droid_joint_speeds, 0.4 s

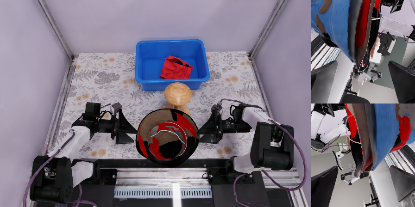R joints -9 82 38 -72 -76 -28, 142 -163 162, 7 97 -23, 1 -23 -97, 92. L joints -7 63 26 -23 75 -35, 143 127 167, 4 -97 -26, 7 -25 97, 91. Camera -186 16 976, 51 1 -86, 0 -100 -2

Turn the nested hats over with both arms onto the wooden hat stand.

[0.00, 0.00, 0.00, -0.01, 0.01, -0.02, 0.00, 0.00, -0.01, -0.01, 0.02, 0.00, -0.01, 0.00]
